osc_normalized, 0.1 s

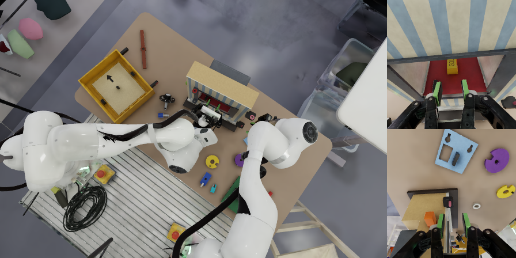R 631 -219 158, -6 37 -93, -99 -13 2, 32. L 612 -26 191, 88 14 -44, 16 -99 0, 36. Camera 361 -111 1267, 11 8 -99, 59 -81 0

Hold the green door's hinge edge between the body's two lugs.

[-0.083, -0.047, -0.013, -0.048, -0.006, -0.012, -0.79, 0.000, 0.000, 0.000, 0.000, 0.000, 0.000, 0.12]
